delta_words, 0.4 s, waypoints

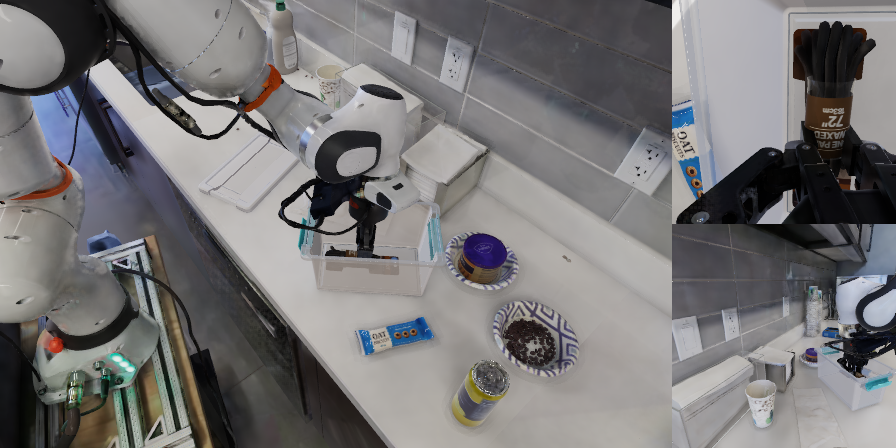R 54 691 512, -5 98 -19, 6 20 98, 23. Camera 758, 0 75 66, 100 0 0

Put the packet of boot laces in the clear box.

R right 9 down 34 near 8 tipnear 9 tipright 1 close 22
